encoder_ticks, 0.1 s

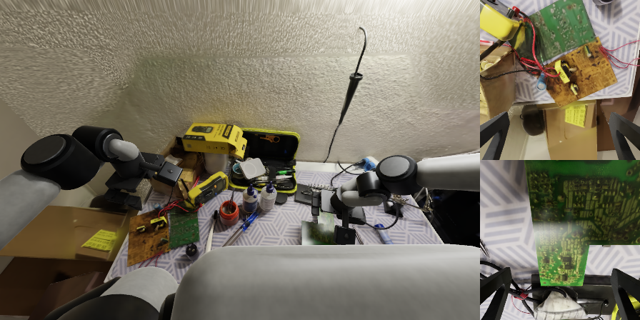R joints -70 68 -101 -115 -52 -15 -44, 327 -212 66, 10 -2 -99, 25 97 0, 89. L joints 59 83 93 -147 12 17 -100, 331 299 199, 1 1 -100, -98 19 -1, 90. Torso joints 667. Base. Camera 63 64 592, 69 0 -72, -1 -100 0
1249,2819,895,736,1457,1876,1549,89,2721,2994,3106,377,2181,2246,916,90,667,0,0,2048

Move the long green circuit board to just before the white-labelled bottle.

1279,2795,895,765,1443,1890,1562,89,2721,2994,3106,377,2181,2246,916,89,667,0,0,2048
